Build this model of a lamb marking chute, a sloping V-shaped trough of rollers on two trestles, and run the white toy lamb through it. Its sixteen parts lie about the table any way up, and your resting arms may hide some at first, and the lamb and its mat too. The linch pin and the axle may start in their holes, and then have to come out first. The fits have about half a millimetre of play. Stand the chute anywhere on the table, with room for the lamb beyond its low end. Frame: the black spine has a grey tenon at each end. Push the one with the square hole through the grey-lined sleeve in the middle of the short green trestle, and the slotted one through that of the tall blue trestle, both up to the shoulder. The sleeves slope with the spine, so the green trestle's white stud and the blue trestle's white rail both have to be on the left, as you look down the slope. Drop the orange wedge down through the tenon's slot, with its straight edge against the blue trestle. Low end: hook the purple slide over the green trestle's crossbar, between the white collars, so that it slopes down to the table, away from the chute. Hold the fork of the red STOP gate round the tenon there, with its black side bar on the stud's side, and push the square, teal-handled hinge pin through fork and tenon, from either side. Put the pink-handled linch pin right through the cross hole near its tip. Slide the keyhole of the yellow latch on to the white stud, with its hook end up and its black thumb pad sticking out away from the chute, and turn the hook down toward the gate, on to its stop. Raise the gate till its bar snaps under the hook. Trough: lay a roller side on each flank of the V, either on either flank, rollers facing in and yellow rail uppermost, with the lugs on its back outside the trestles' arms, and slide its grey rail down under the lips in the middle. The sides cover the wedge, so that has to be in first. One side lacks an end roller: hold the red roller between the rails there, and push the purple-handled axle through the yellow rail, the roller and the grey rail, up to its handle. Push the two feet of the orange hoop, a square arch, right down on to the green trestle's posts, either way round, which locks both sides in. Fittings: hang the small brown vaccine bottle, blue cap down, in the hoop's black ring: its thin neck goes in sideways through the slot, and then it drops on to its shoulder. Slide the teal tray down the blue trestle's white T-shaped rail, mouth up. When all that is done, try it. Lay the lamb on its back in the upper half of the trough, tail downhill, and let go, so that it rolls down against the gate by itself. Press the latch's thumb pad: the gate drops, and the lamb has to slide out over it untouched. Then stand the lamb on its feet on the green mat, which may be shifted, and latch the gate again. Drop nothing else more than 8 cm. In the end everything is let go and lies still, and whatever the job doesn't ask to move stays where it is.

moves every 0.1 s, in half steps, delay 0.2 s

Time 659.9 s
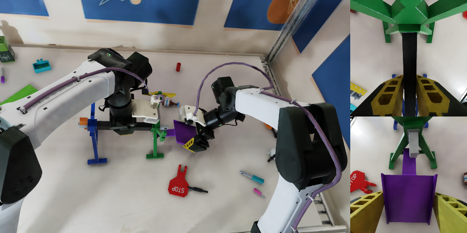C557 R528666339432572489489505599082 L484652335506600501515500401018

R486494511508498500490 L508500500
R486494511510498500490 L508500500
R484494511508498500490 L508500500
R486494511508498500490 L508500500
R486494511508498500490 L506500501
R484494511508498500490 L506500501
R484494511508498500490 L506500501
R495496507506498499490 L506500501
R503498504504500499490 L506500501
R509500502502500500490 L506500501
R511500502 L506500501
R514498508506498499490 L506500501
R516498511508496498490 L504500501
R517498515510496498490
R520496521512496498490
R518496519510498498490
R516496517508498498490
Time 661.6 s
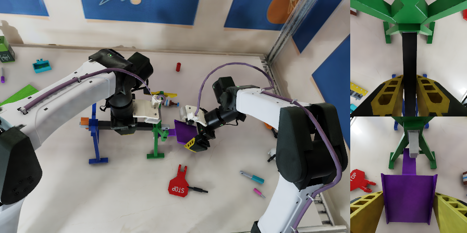C557 R529666339431572489488503599082 L485652336507600502514501401018

R513496516508500498490 L497500496
R513496516506500499490 L495500497
R513496516506500499490 L495500497
R513496516506500499490 L495500497
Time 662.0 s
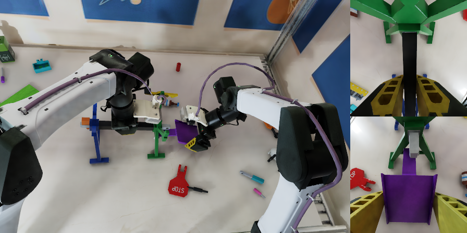C557 R529666339431572489487503599082 L485652336507600502514501401018

R511496514506500497490 L495498497
R508496511 L493498497
R505500505 L489498496
R506502501 L485498499
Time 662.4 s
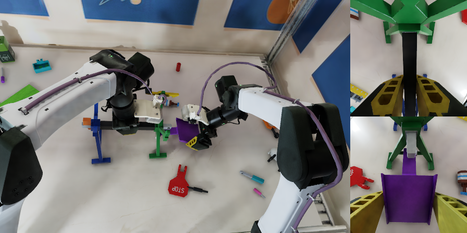C557 R530665341431572491487500599082 L487652336510600502513500401018

R504504499 L485498499
R504504497 L485498499
R502504498 L488498500
R502504498 L488498500
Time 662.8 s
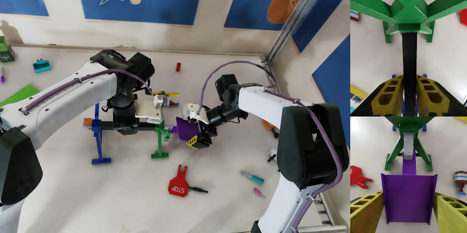C557 R530665341432573492487499599082 L487652336510600502513500401018

R502504498 L488498500
L488498500
R504502497 L488498500
R506500497498500502490 L490498500
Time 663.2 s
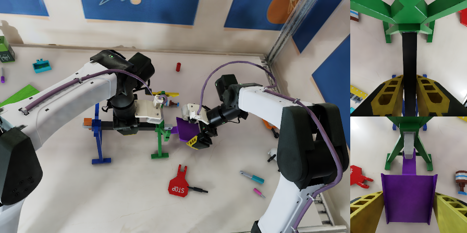C557 R530665341432573491487499599082 L487652336509600502513500401018

R506500497 L492498500
R508500498 L494498501
R503500495 L494498503
R497500493 L497498505
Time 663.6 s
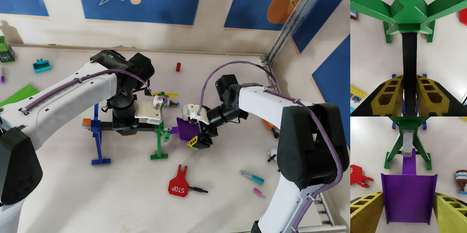C557 R531666341432573491487499599082 L486652335509600500513499401018

R494498491 L497498505
R494498491 L499498504
R495498495 L499498504
R495498497 L499498504
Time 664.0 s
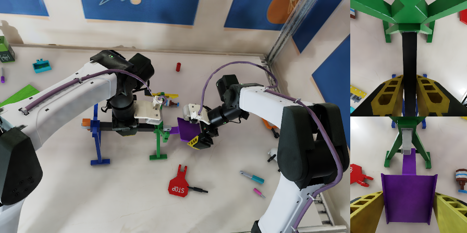C557 R531666341432573491487499599082 L486652335508600501514499401018

R494498499
R494500501
R494498499
R493496497
R493494495
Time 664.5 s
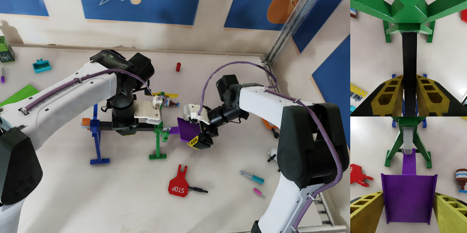C557 R531666341432573491487500599082 L486652335507600501514500401018

R493492493
R493492493
R491492494
R491494496
R489496498
R489498498
R489502498
R489500496
R489498494
R489494494
R489492494
R489490498
R490490500
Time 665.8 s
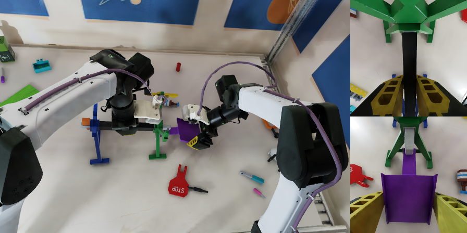C557 R530666341433573491486500599082 L485652335507600501514500401018

R490492500
R488496500501502504490
R489496498
R489498494
R489498494
R490498492
R489496496
R489496498
R488494500
R486494501
R484494499
R484494499
R484494501
R484494499
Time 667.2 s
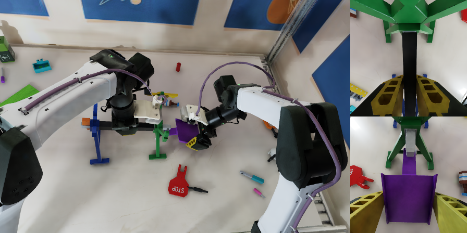C557 R529666341433573490486501599082 L485652335507600501514500401018

R485494499
R485494499
R487494498
R487494498
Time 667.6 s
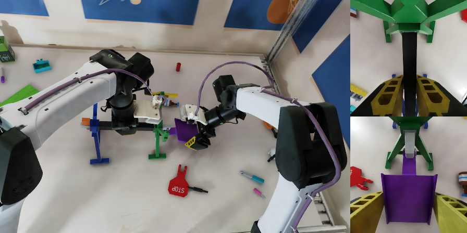C557 R529666341433573490487501599082 L485652335507600501514500401018

R487494498
R487494498
R489494498
R493494497 L504500497
R495494497 L506500497
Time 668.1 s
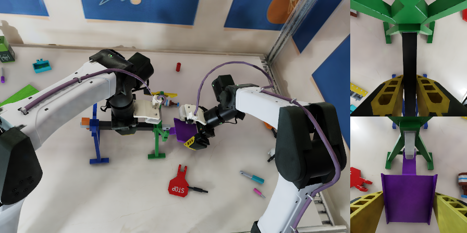C557 R528666341432573491487500599082 L485652336507600501514500401018

R495492497 L504500497
R495492497
R495494497
R498494498
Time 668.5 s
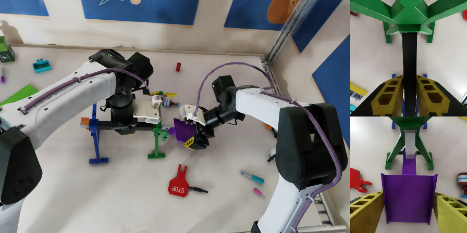C557 R528666341432573492488500599082 L485652336507600501514500401018

R502496498
R504496497
R504496497
R504496499
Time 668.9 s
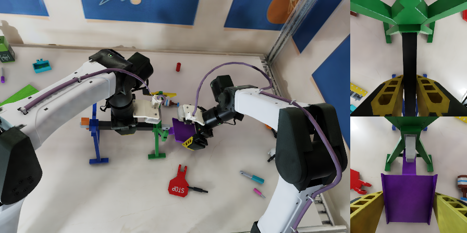C557 R526666340431572492487499599082 L485652335507600501514500401018

R504498499
R504498499
R504498497
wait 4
R506500499
R510502500
R516502499
R520502500
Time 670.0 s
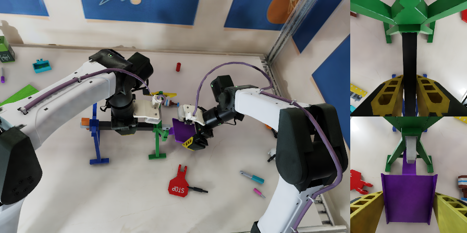C557 R527666340431572491487500599082 L485652335508600501514500401018

R520502500498498500490
R520502500
R515502501
R514502508500500502490
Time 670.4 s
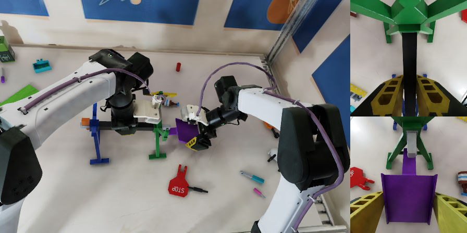C557 R530666340431572490487501599082 L485652335508600501514500401018

R512502512
R511502512
R506502511
R502504510
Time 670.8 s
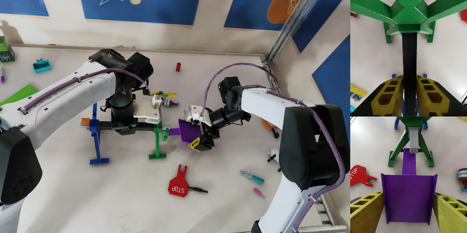C557 R532665340431572491488501599082 L485652335508600501514500401018

R502504510
R502504512
R500504512
R500504512
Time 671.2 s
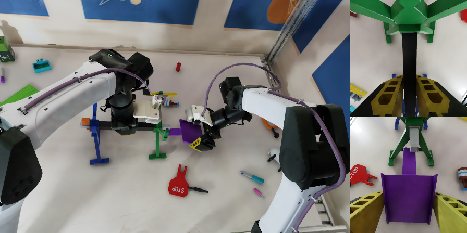C557 R532665340431571490487501599082 L485652335508600501514500401018

R500506508
R500510502
R502512500
R500510500
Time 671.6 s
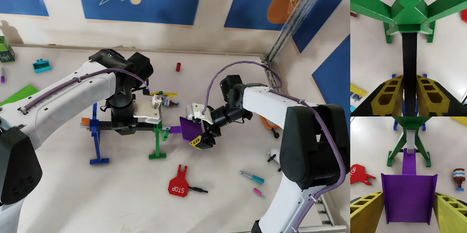C557 R532665341430571492487499599082 L485652335508600501514500401018

R500504500
hold
hold
hold
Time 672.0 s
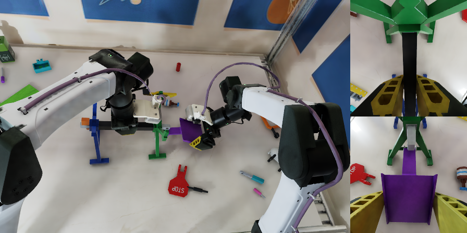C557 R532666341431571491487501599082 L485652335507600501514500401018

R496500501500500498490
R494502499499500496490
R490502500499498494490
R490502502501498494490
R486504501501498494490
R485506497
R487508496499500494490
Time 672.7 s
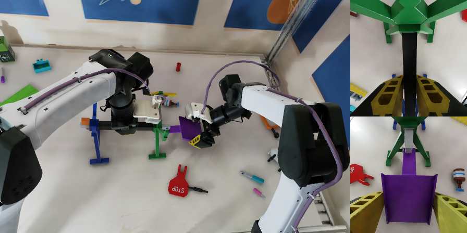C557 R531665342430571491486499599082 L485652335507600501514500401018

R489508498499502494490
R494508499499502494490
R496508501499502494490
R496508501499502494490
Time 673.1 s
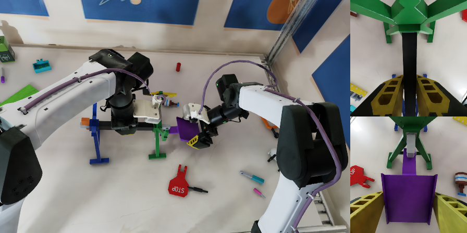C557 R530665341431571490485500599082 L485652335507600501514500401018

R496508501499502494490
R496508503499502494490
R498508502
R501506504
R501504506
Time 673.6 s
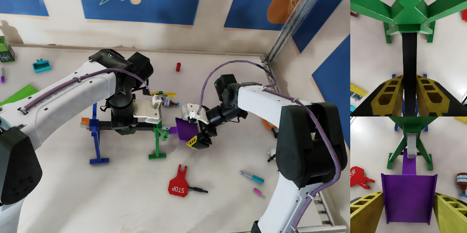C557 R529665341432572489485501599082 L485652335507600501514500401018

R501502504
R499500504
R499500504
hold
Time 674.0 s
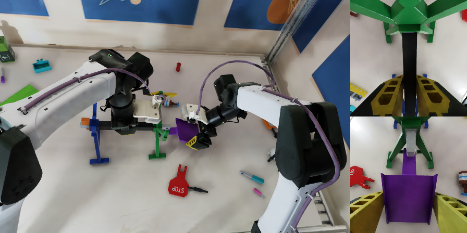C557 R529666341433573490486501599082 L485652335507600501514500401018

hold
hold
hold
hold
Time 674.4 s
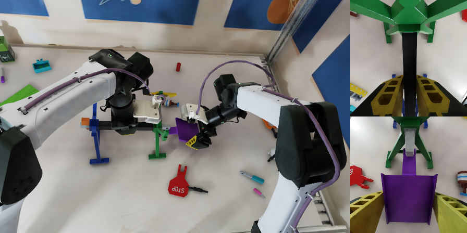C557 R529666342432573490486500599082 L485652335507600501514500401018

R498498500
R498498500502500502490
R496498503
R496500501
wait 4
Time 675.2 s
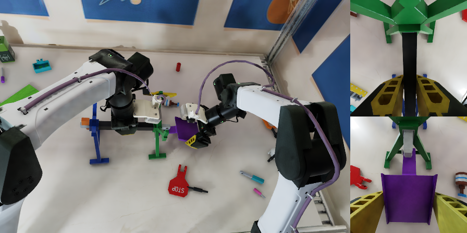C557 R529666342432573491486499599082 L485652335507600501514500401018

hold
hold
hold
hold
R499500496
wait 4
R499500494
R498500492
R498498492498500500490
R499496494498500500490
